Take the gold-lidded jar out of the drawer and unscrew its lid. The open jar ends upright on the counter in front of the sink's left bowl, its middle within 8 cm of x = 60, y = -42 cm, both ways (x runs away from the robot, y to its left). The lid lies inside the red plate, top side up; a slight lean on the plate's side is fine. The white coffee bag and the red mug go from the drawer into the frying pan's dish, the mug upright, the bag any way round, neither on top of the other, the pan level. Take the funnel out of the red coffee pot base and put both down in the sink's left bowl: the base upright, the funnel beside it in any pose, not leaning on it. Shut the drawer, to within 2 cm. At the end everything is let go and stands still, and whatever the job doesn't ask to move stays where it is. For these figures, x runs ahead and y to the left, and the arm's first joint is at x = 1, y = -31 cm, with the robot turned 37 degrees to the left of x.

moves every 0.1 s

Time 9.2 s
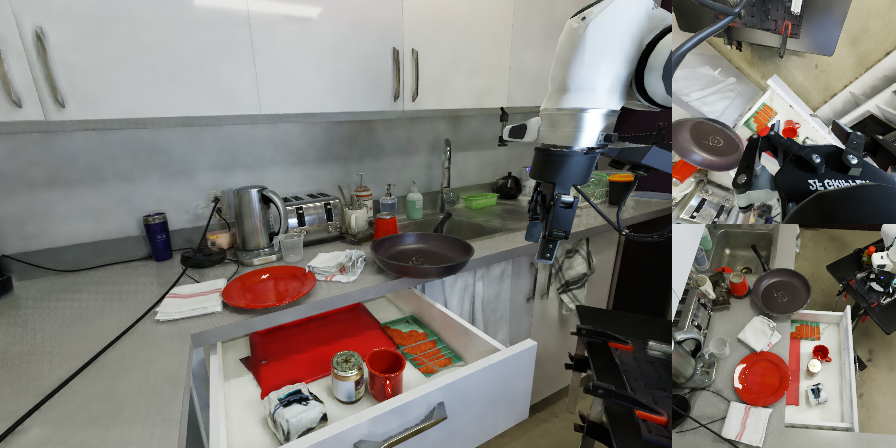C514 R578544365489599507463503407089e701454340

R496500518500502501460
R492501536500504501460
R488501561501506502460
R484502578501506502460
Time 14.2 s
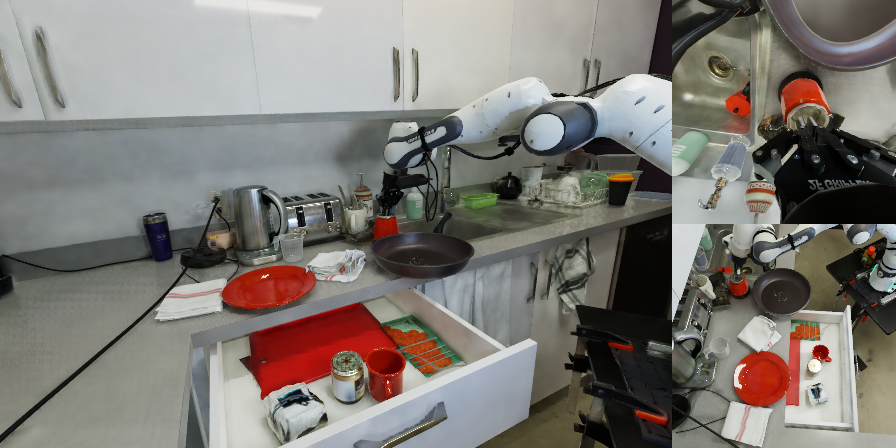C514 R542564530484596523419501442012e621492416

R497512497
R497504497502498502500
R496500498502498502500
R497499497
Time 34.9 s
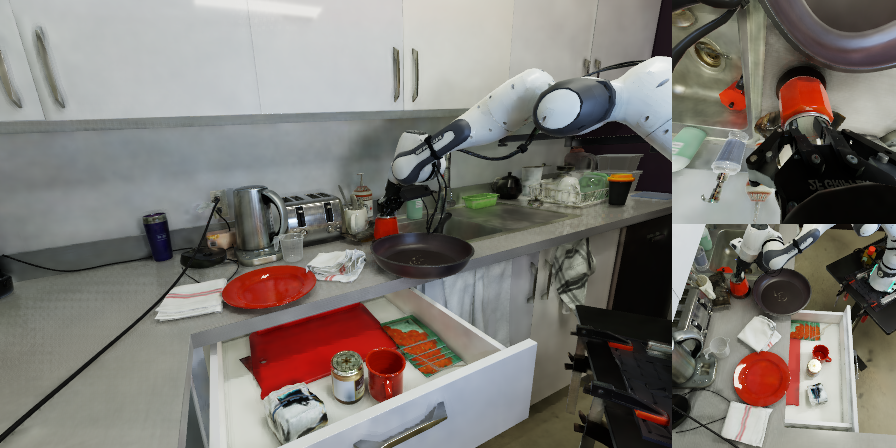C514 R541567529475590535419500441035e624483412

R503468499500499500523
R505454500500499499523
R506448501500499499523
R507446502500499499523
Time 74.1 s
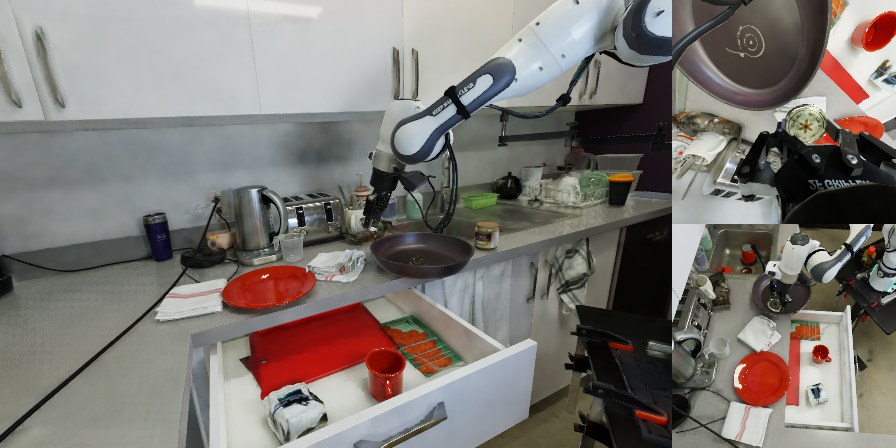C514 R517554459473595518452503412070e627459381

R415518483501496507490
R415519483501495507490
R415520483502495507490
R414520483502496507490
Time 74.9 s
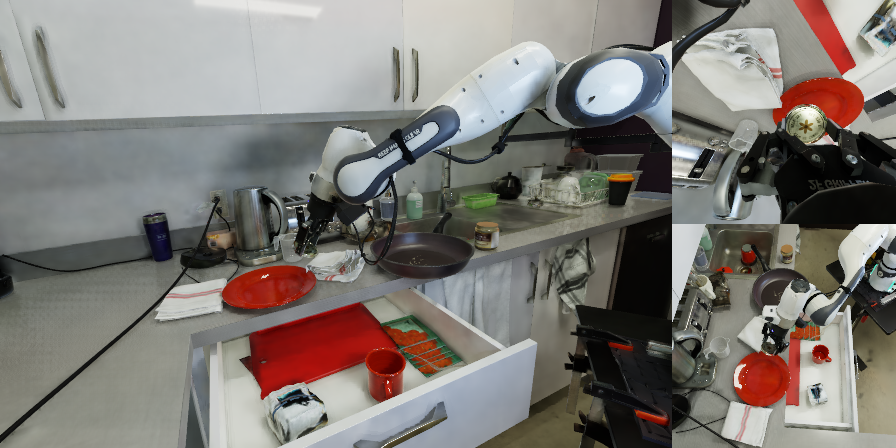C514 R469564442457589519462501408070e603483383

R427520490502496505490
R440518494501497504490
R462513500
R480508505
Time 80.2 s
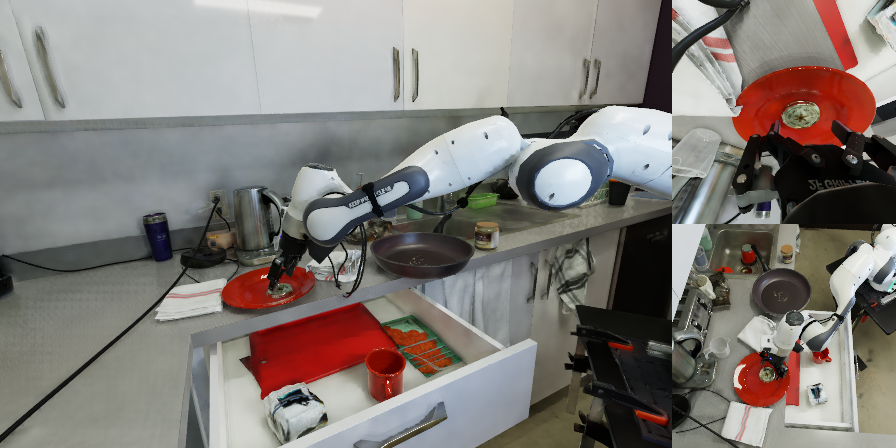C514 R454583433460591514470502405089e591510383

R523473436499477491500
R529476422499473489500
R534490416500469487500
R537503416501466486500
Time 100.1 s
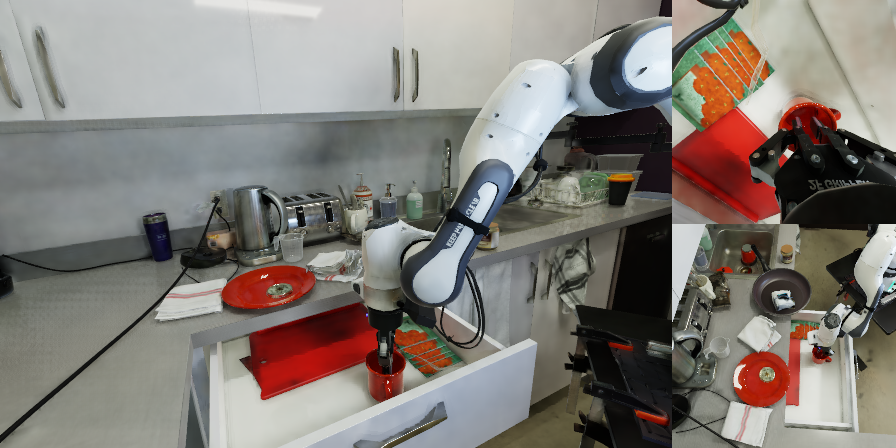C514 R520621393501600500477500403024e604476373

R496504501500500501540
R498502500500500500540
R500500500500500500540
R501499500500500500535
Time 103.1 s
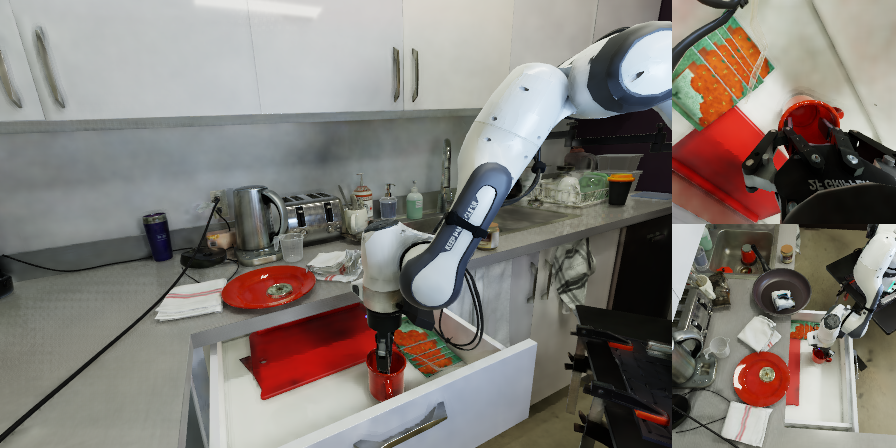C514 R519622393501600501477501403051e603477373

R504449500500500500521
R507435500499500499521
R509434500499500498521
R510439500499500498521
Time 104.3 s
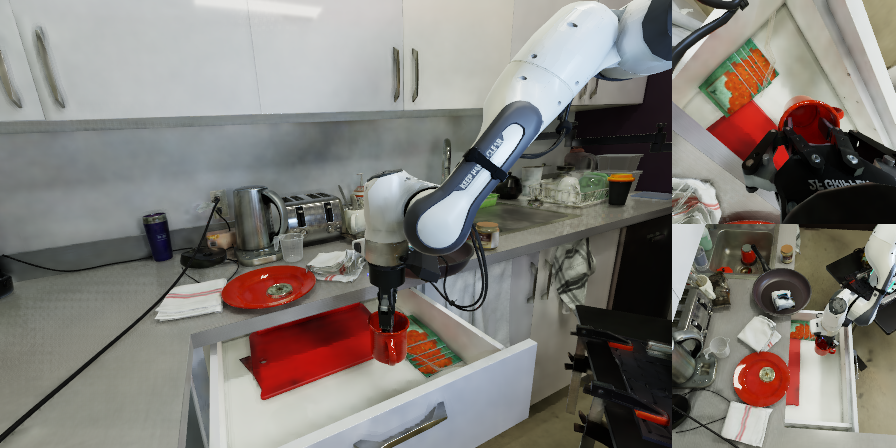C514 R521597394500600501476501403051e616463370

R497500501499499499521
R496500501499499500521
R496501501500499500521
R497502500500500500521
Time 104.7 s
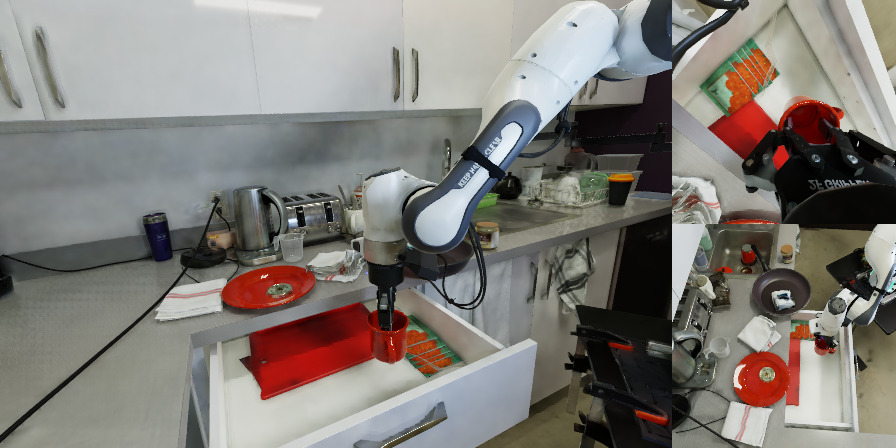C514 R521596394501600501477501403051e616463370

R498502500499500500521
R499502499500500500521
R499501499500500500521
R499500499500500500521
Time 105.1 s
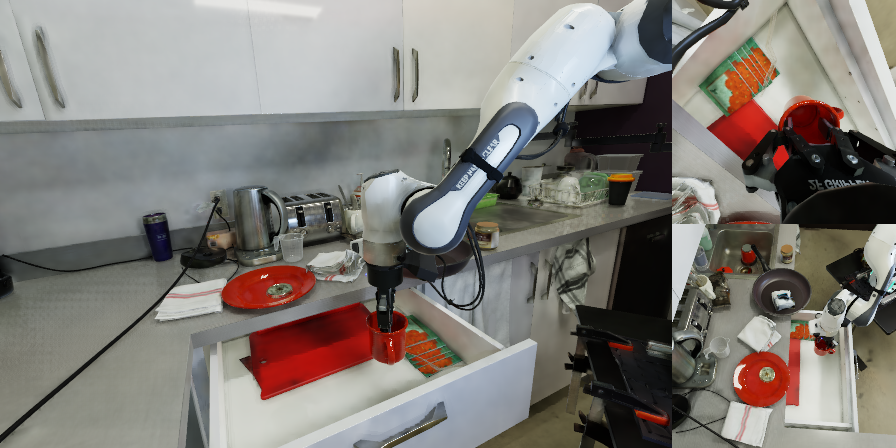C514 R521597394501600501477501403051e615464370

R500499499500500500521
R500499499500500500521
R500499498500500500521
R500500498500500500521
R506483505500500500521
R512467512500499500521
R520445521500498500521
R528428529500498501521
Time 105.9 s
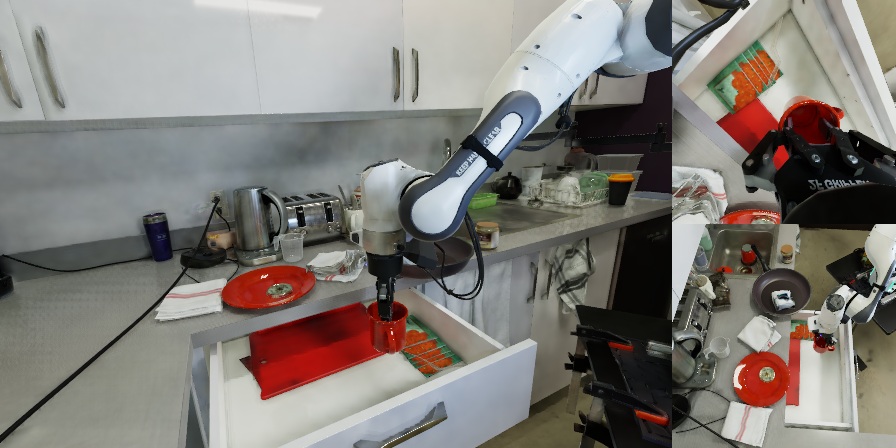C514 R522589398502600500479501402051e619461370

R534420534500498501521
R539420535500497501521
R543426537499497501521
R544432538499497501521
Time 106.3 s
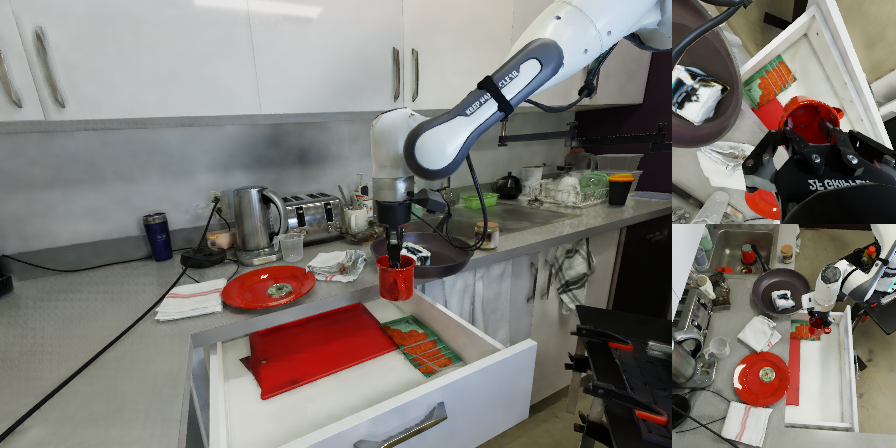C514 R530565410501600501481501402051e633453370

R546440543499497501521
R546447547500497501521
R546456553500496501521
R545463558500496501521
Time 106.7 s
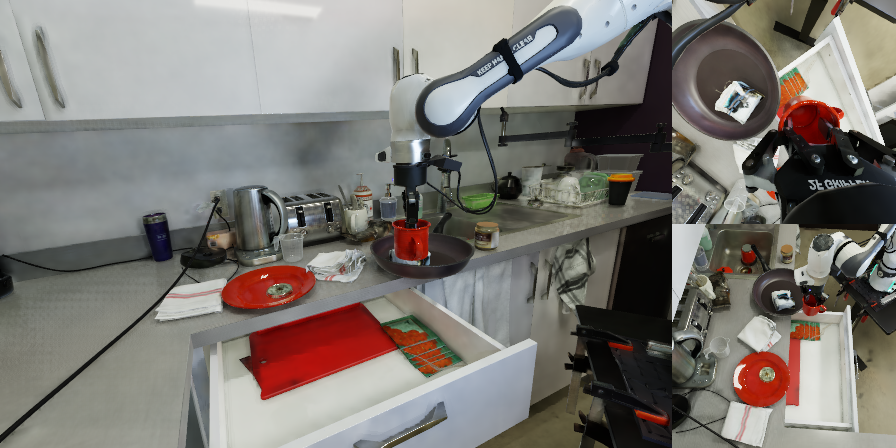C514 R543549426501600500485500401051e643449370

R544474564500496501521
R542482569500496501521
R539495571500496501521
R537505572500496501521
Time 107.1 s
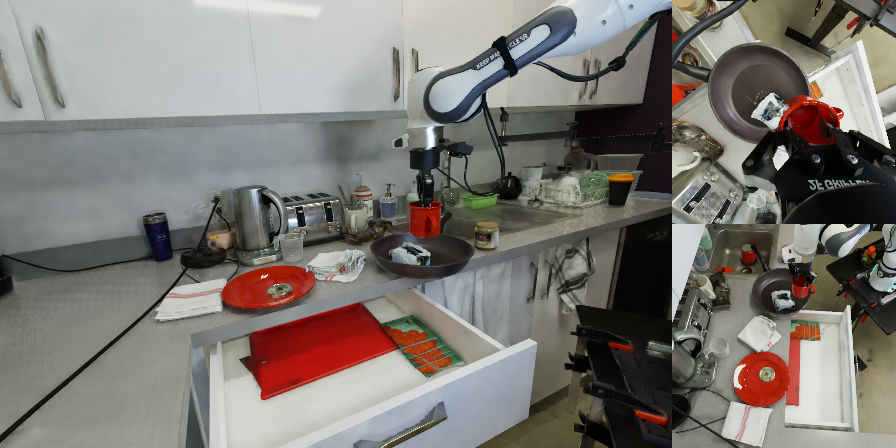C514 R557544447501600500489501401051e647448373

R533517572500496500521
R529526574500496500521
R524533574500496500521
R520537575501496501521
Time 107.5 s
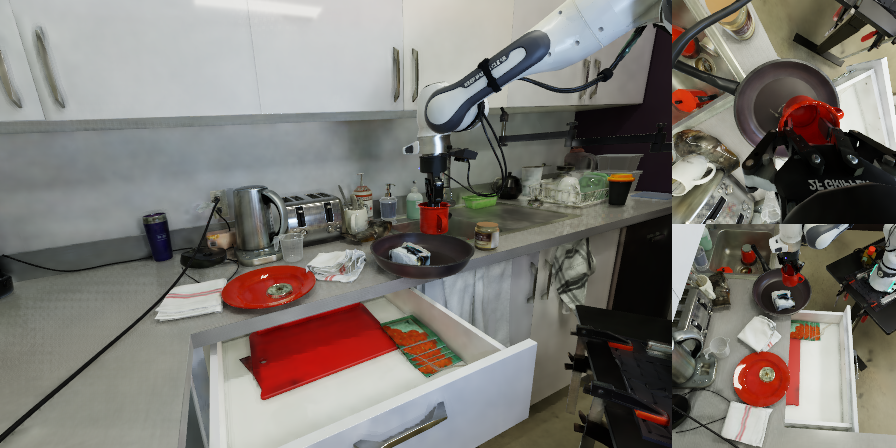C514 R569550467502600498493499400051e643451380

R514534566502496502521
R509530556502497502521
R502519537503498502521
R496509523503499502521
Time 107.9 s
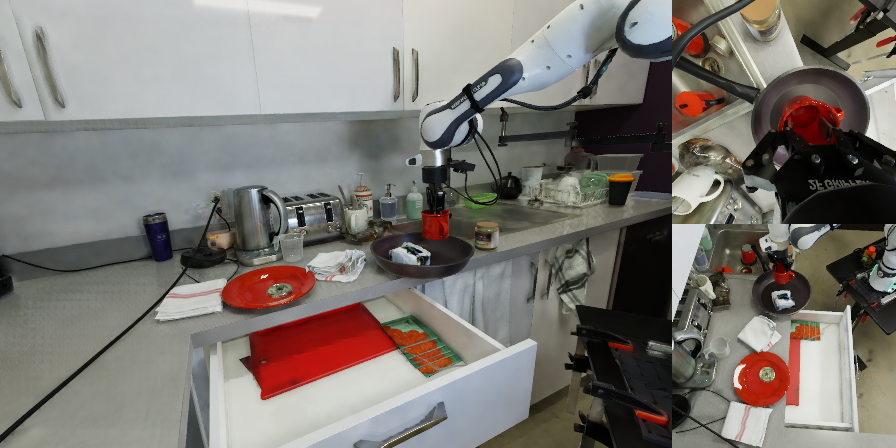C514 R574559480502600498496498400051e638456388

R493502513503500502521
R493499509503500502521
R495499508503500502521
R496500507502500502521
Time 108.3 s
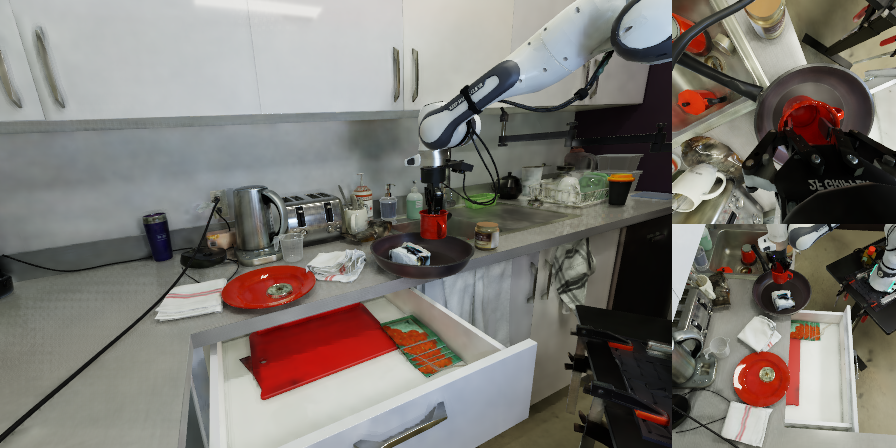C514 R572558482501600499496499400051e637457388

R497501506502500501521
R498502504501500501521
R499502503501500500521
R500501502501500500521
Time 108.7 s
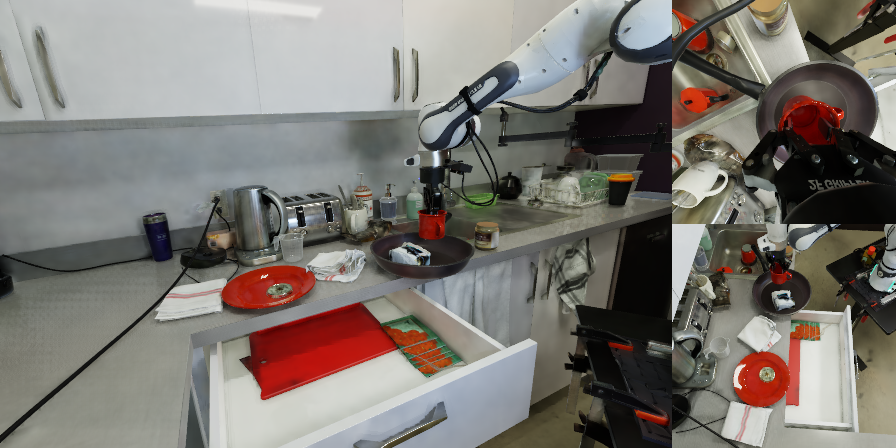C514 R572559483500600500496500400051e637457389

R501500501500500500521
R501500500500500500521
R501499500500500500521
R500499499500500500521
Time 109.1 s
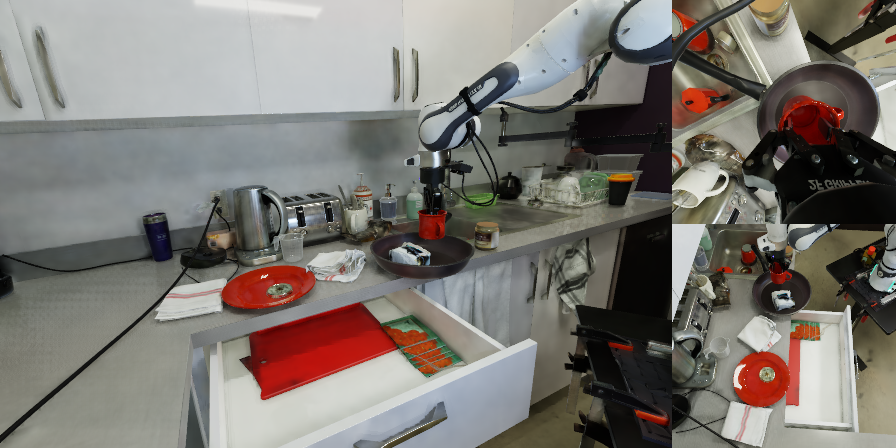C514 R572559484500600500496500400051e636457389

R498509502500500500521
R497519504500500500521
R497529505500500500521
R498536504500500500521
R500536502500500500521
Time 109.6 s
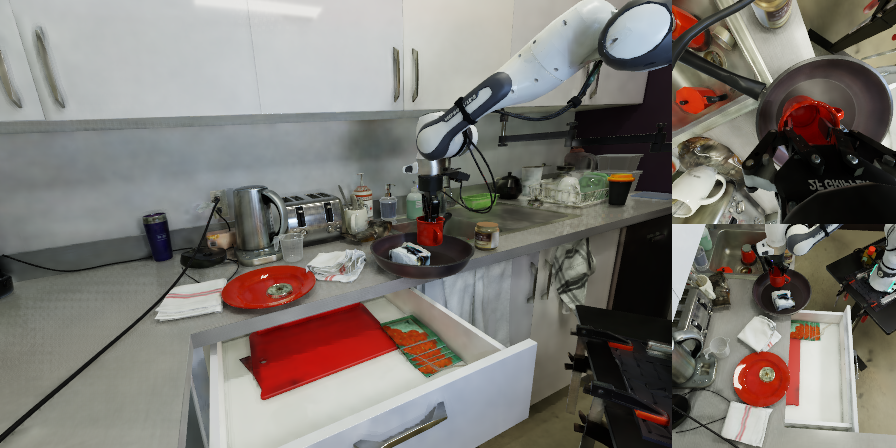C514 R571566485500600500496500400051e634459391

R502533499500500500521
R503528497500500500521
R503524496499500500521
R503515495499500501521
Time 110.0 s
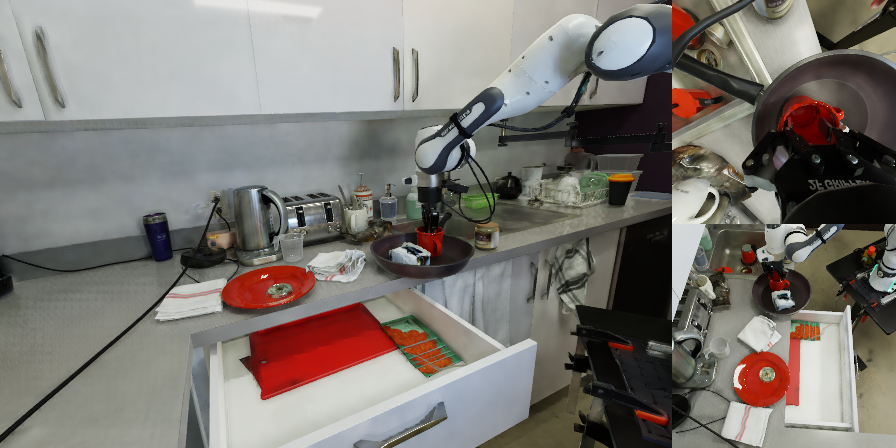C514 R571574485501600501496501400051e631462393

R502509495500500501521
R502503496500500501521
R502501495500500501521
R502501495499500501521
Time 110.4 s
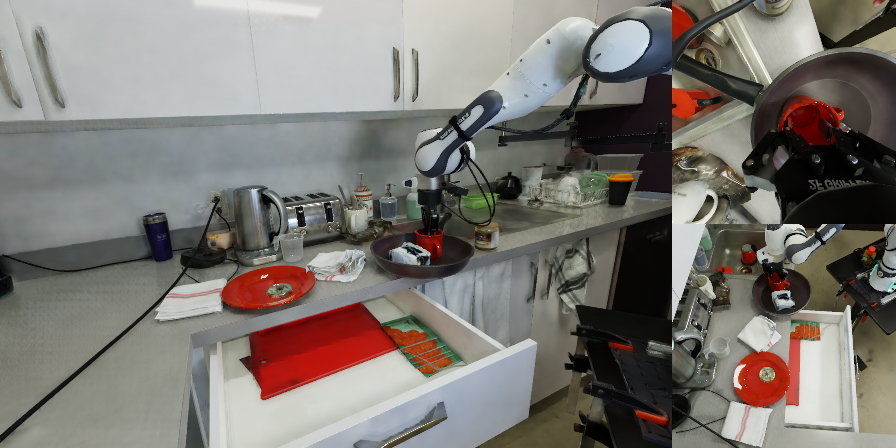C514 R571576486501600501496501400051e631462393

R503501495499500501521
R502500495499500501481
R503500495499500500481
R502500495499500500481
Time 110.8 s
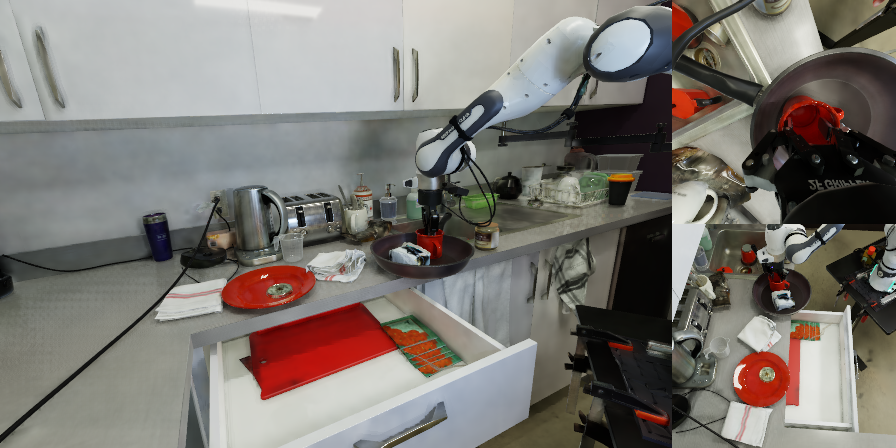C514 R571576485500600500496501400050e631462393

R502500495
R502500497500500500484
R501499499500500500494
R501498501
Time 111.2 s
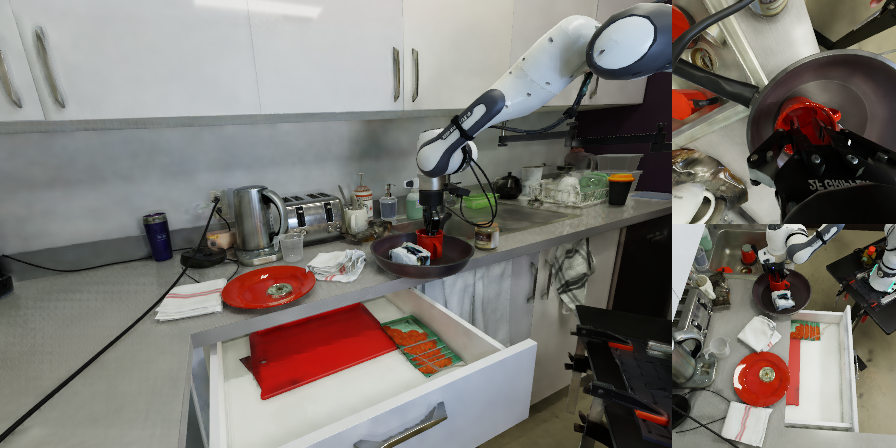C514 R571576484500600500496500400032e632461393

R500500500
R500500500
hold
hold
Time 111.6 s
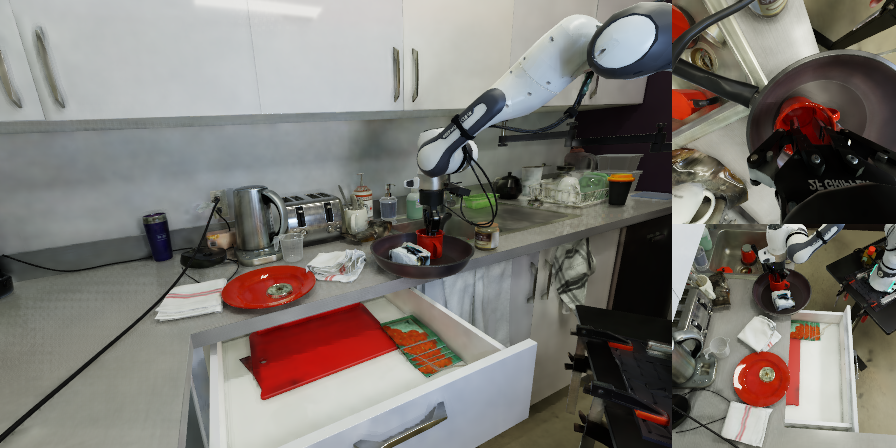C514 R571576484500600500496500400032e632461393

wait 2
R500487501
R500473501
R499465496
R500462490499501499500
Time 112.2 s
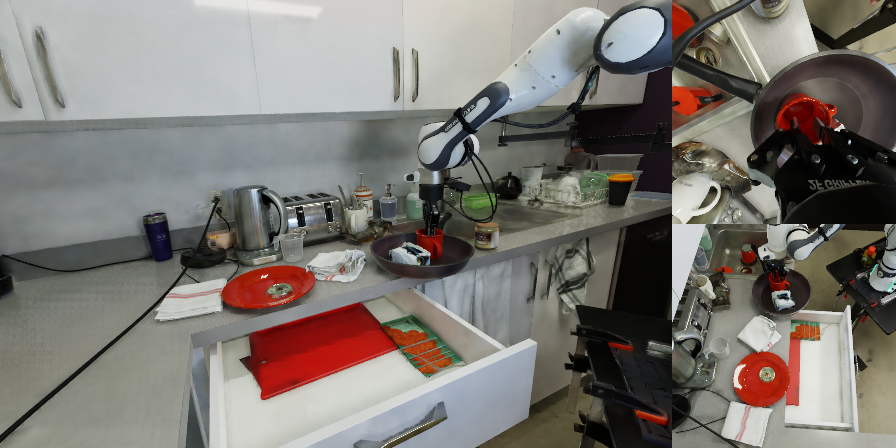C514 R570570484498600501496501400032e634459391

R496470469499504500500
R492480451499506500500
R488489429499509501500
R486492417500511502500
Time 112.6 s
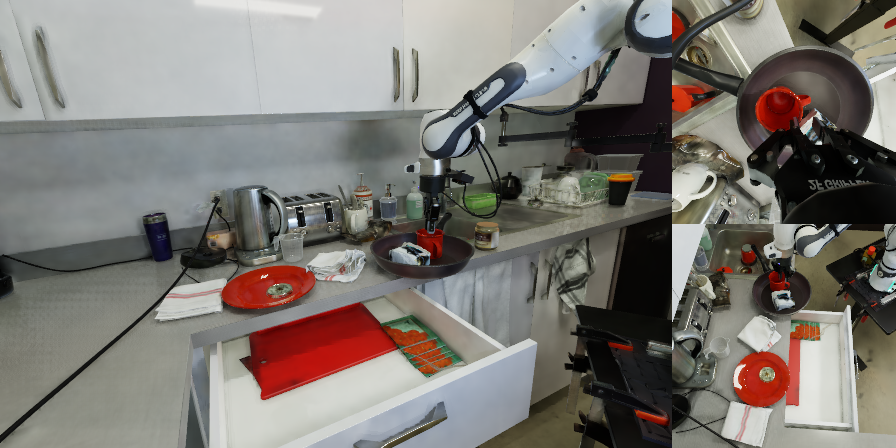C514 R566564471495600499492499400032e639454384

R486493413502512503468
R488492412502513503468
R490492413503513504471
R490492415503513504482
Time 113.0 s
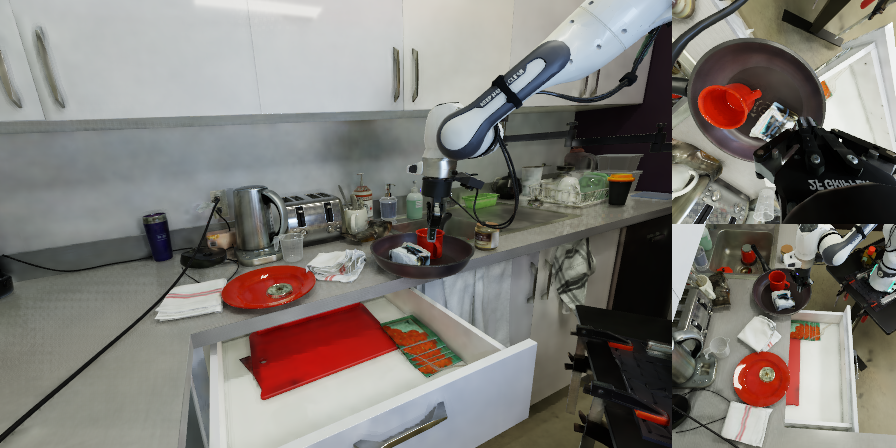C514 R560562444491600501482499402004e648448373

R490494417503513505492
R489495418503514505500
R488496419503514505500
R487497420503514505500
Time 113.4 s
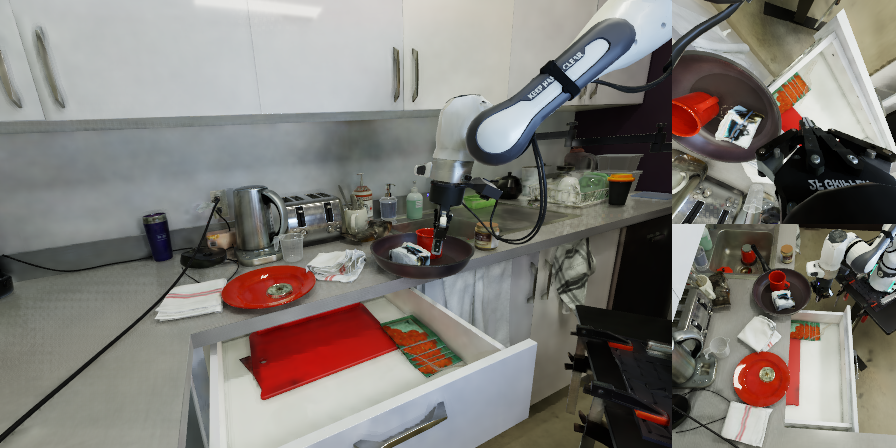C514 R555562418486599504471500404000e657445364

R485498422504514505500
R484500423504514505500
R482502424504514505500
R480504424503514505500
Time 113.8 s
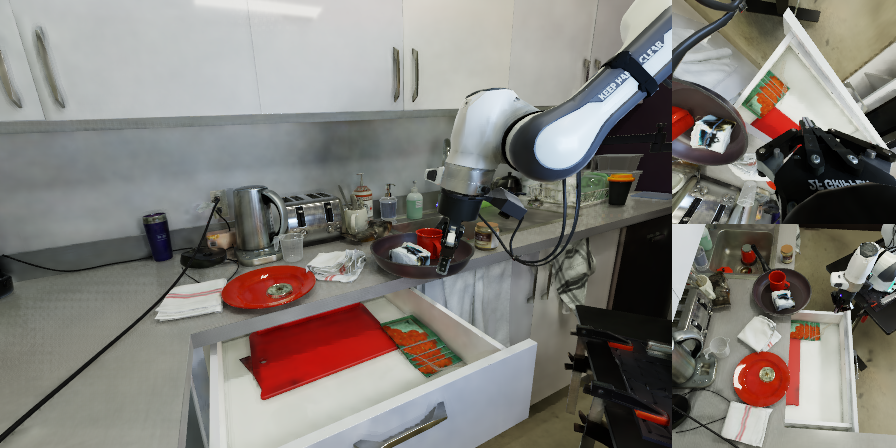C514 R550563392482598509461501408000e662444357

R478507425503514505500
R475509426503514505500
R472514428503514506500
R468520428503514506500
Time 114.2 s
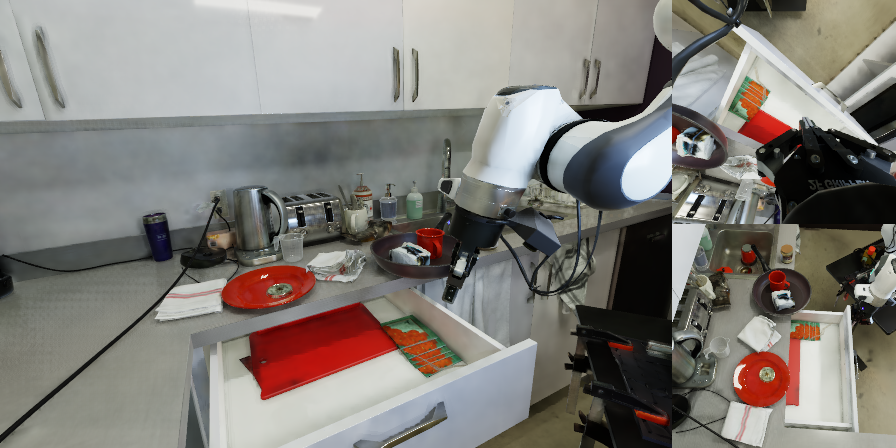C514 R545566368477596516451503413000e660445353

R464530431502514506500
R459537434501514505500
R454548442500514505500
R450557449499514505500
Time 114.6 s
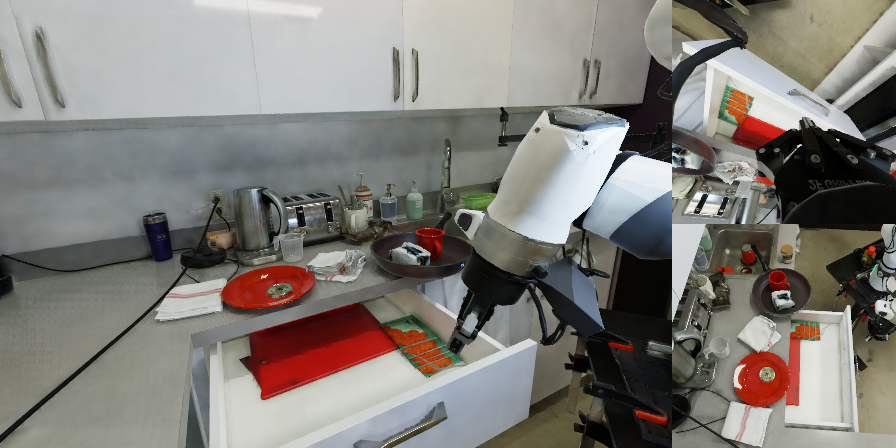C514 R539576348473594523443503418000e647447355

R452570461499512504500
R455580470499511502500
R461587484499510501500
R465590494501509501500
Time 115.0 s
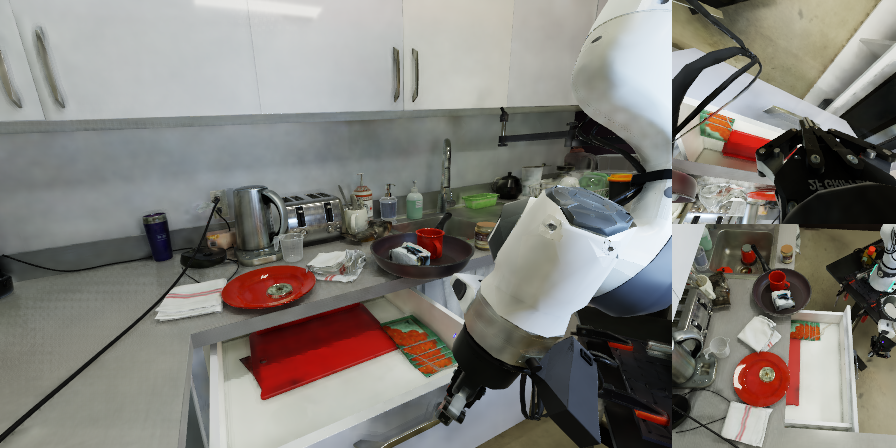C514 R532596337472593522438500422000e625456360

R470579502501507501500
R474567505501506501500
R477543505501505502500
R479524506502504503500
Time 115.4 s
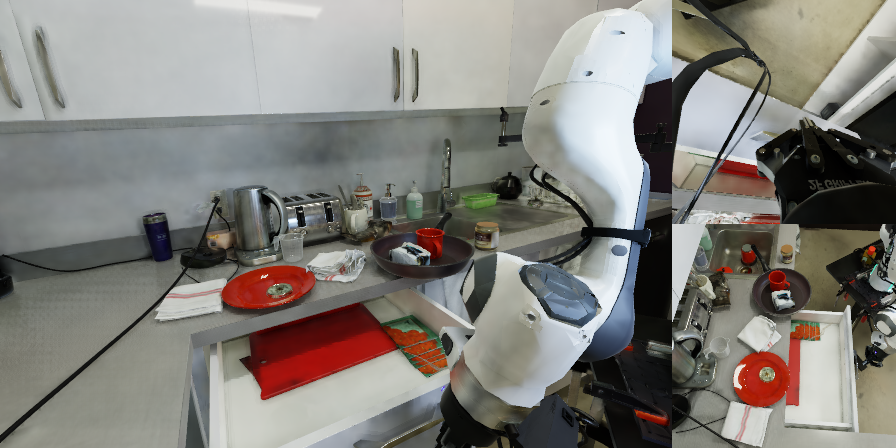C514 R529615337475594523436501423000e610467361

R481511505502503503500
R483504506502503503500
R486503506502503503500
R487504507502503502500
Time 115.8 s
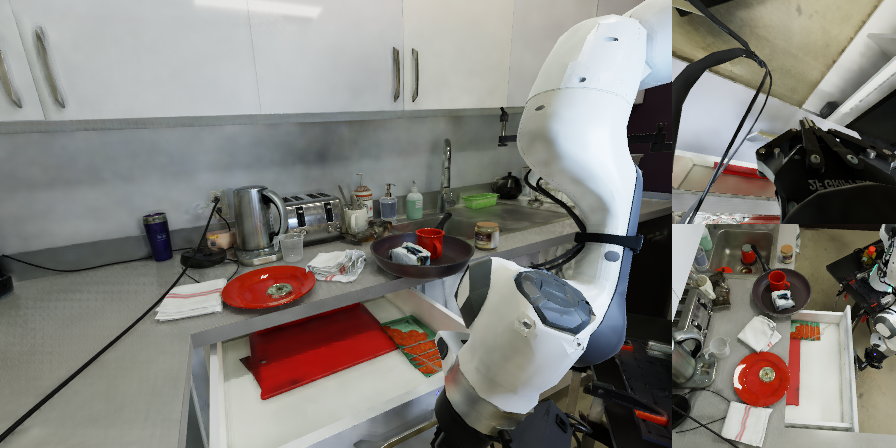C514 R527615337473594523435500424000e609469360

R490505506502503501500
R494505504
R497504503
R499502502
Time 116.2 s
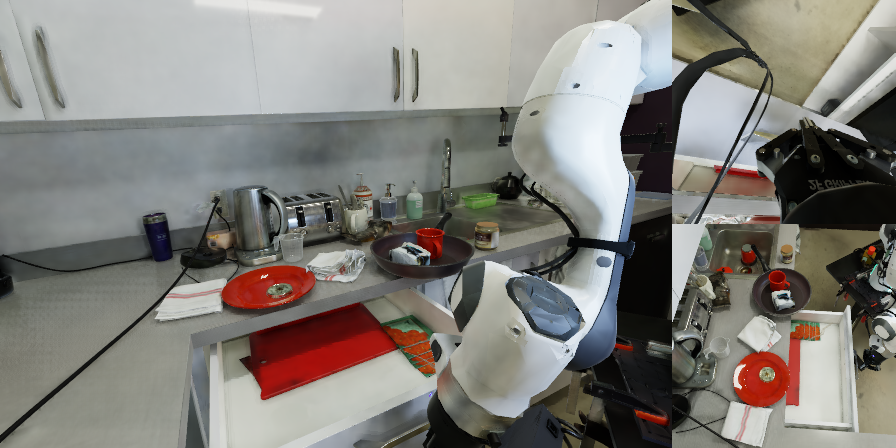C514 R525617338473593524434500425000e607470360

R500500502
R501498502
R501498501
R502498501
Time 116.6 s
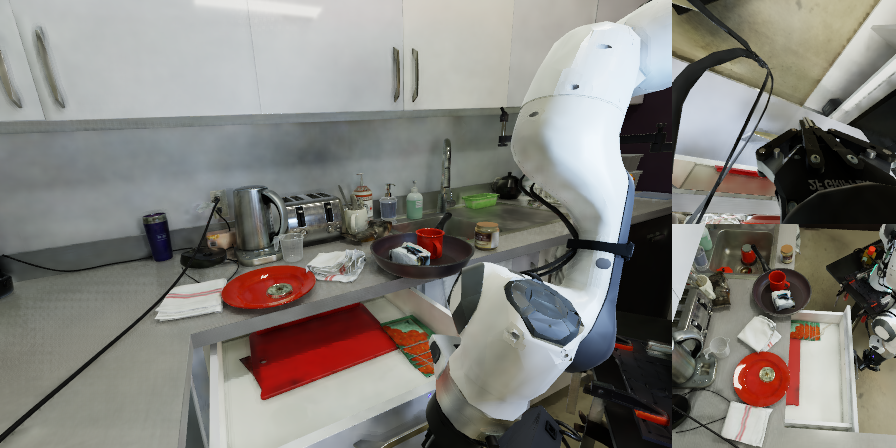C514 R524617338473593525434501425000e607470360

R502498500
R502498500
R502498500
R502498500
R502498500
R502498500
R502498500
R502498500
R502498501
R502499501
R502500501
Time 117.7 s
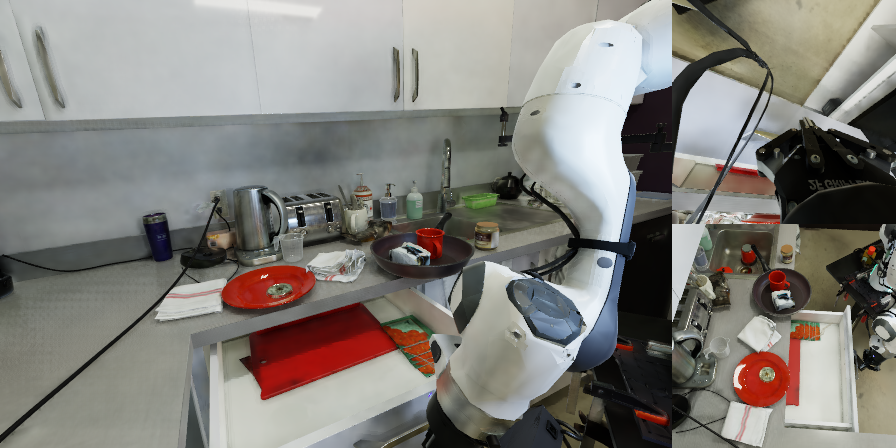C514 R524616338473593525434501425000e607470360

R499500508500500501500
R495500515501501501500
R492500521
R489500525501501502500
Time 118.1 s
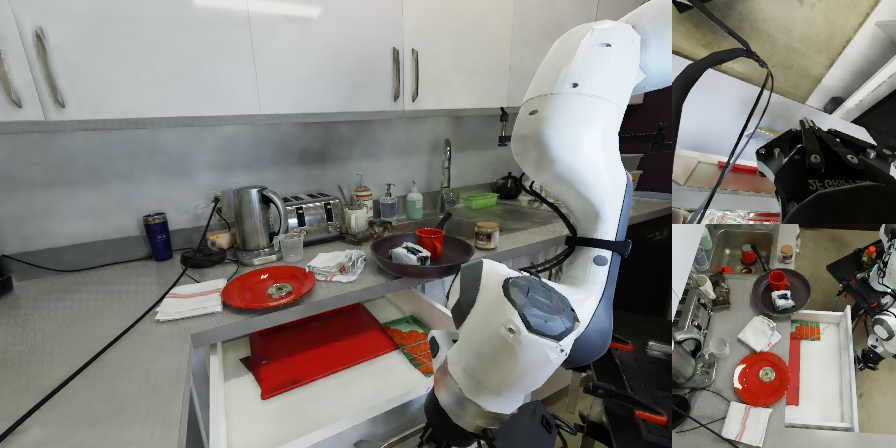C514 R524616342473592527433502426000e607470360

R487501527501501503500
R485501527501500503500
R479501537502501504500
R473501552503502505500
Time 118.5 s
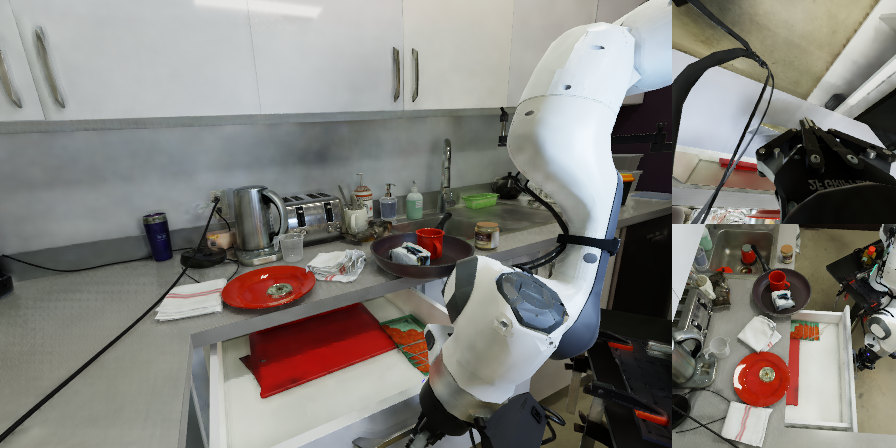C514 R523616346471592528433501426000e607470361

R466501568504504506500
R461501581506504506500
R459501588507505506500
R457501592507505506500
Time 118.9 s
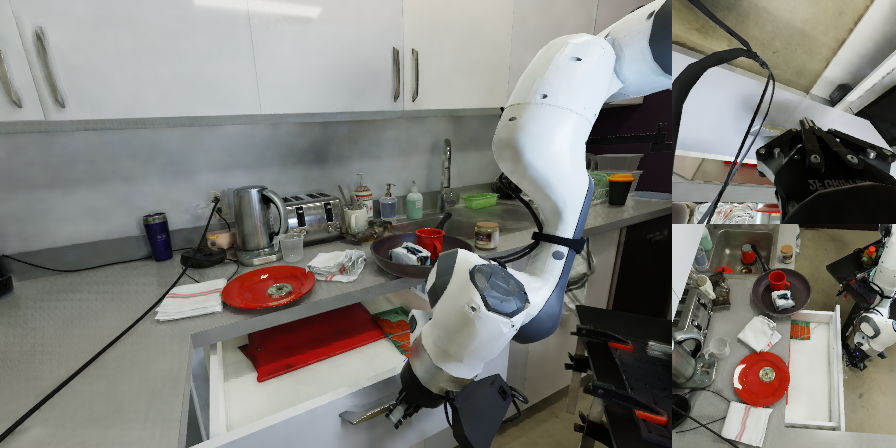C514 R516616360468590531430500428000e606472364

R457501592507505506500
R458501592507504506500
R458501591508504506500
R459500590508503506500
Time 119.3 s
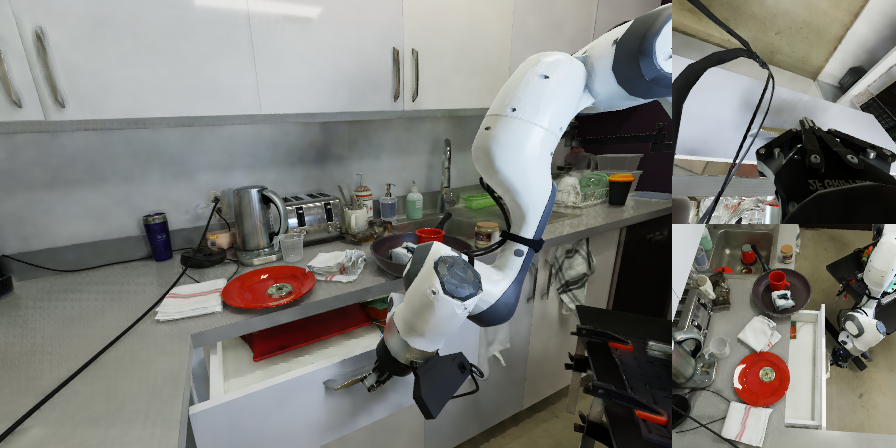C514 R508616379466587537427500431000e604476369

R459500590508503506500
R460500590508503506500
R460500590508503506500
R460500590508503506500
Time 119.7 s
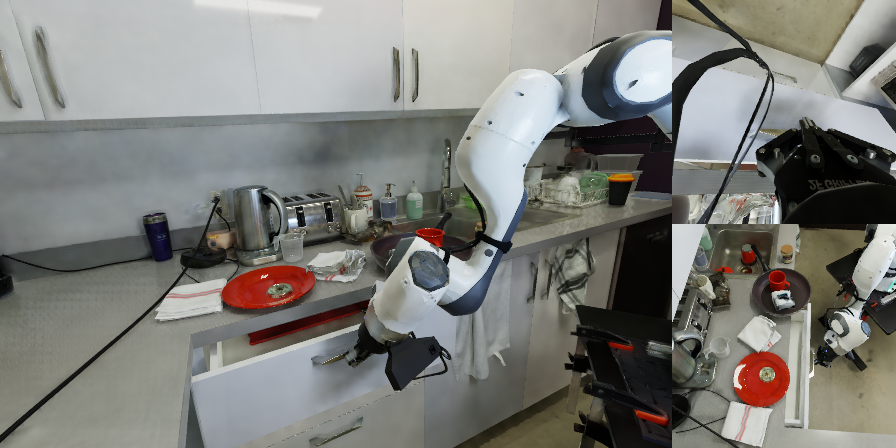C514 R500616397463583542424500435000e601481374

R460500589509502506500
R461500588509502505500
R466500577508501504500
R471500566507500503500
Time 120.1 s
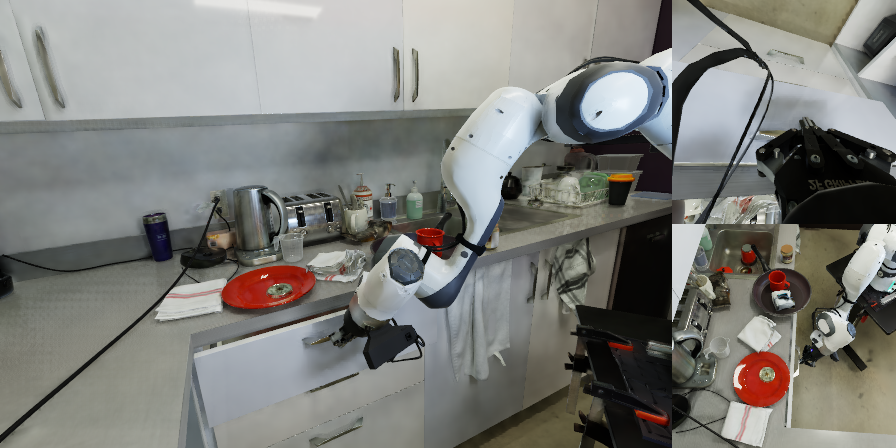C514 R493616414462579547421499438000e598487378

R476500554506499502500
R480500545506498501500
R483500539505498501500
R484500536505498501500
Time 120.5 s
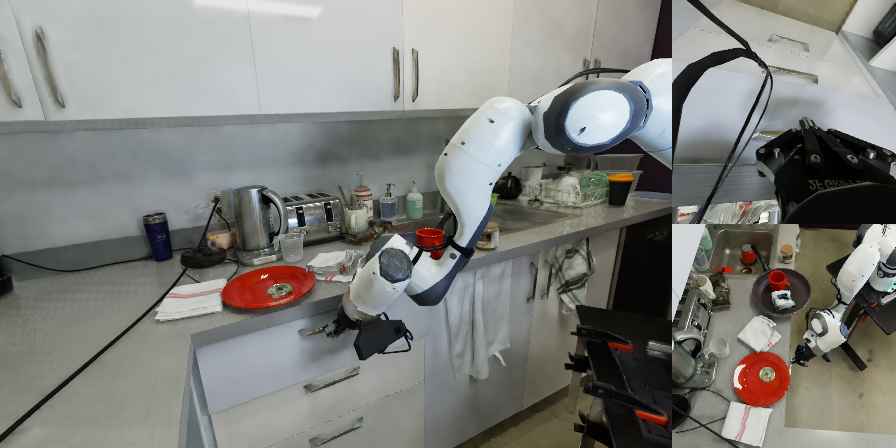C514 R489616423461577550420499440000e597491381

R484500536505497501500
R484500536504497501500
R486500532504497500500
R488500527503497500500
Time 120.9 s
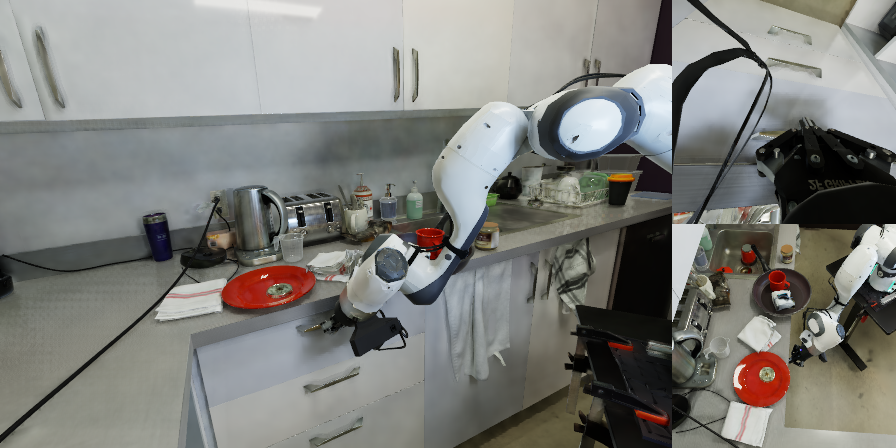C514 R487616427461576552420499440000e596493382

R490500523503497500500
R490499521503497500500
R490499521503497500500
R490499521503497500500
R490499521503497500500
R490499521503497500500
R496499508503497500500
R501498495503497500500
R507497481503497500500
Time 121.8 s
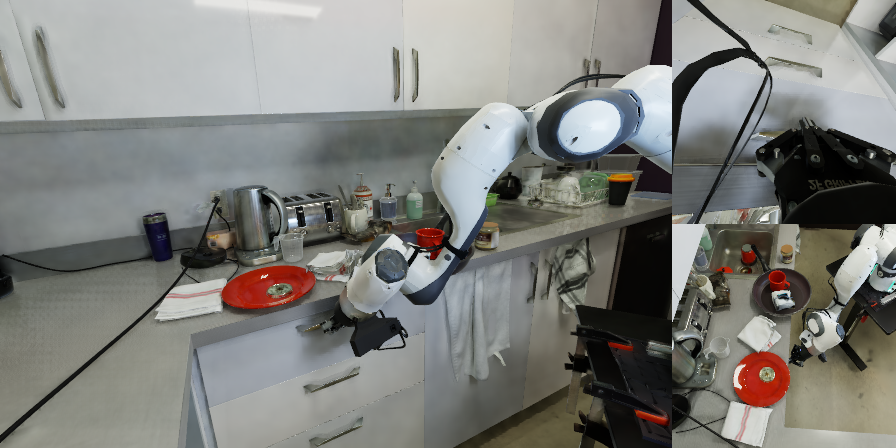C514 R487616426460576552421499439000e596493381

R513496466503498500500
R520495456502498499540
R526494452502499498540
R528493458501500498540
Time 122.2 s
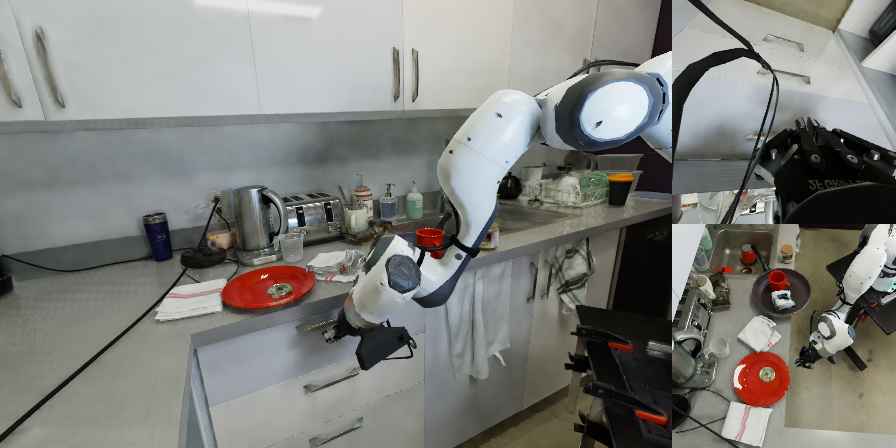C514 R489614414458575552422499438018e597488375

R527492465501500498540
R522495480501500498540
R517498491501499498540
R513502499501499498540
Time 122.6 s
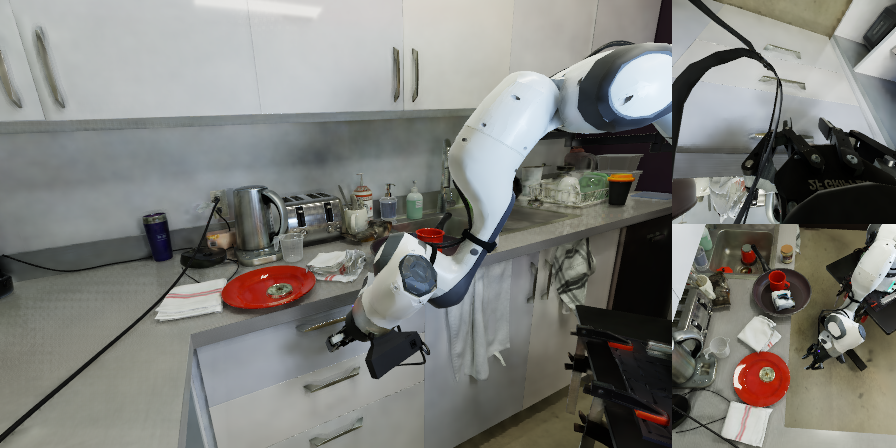C514 R493611406459575552421499438057e599483371

R510504501501499498536
R507505501501499499527
R506506501501499499517
R504505501501500499507
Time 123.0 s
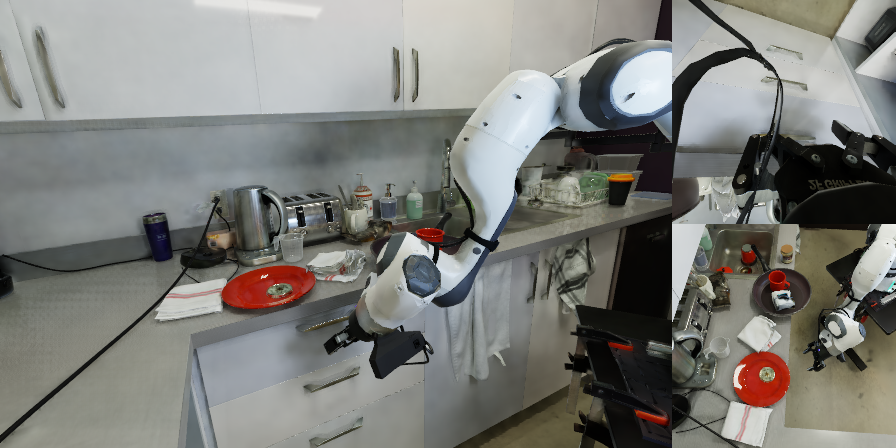C514 R495612407459575552421500438089e599482371

R502503500
hold
hold
hold
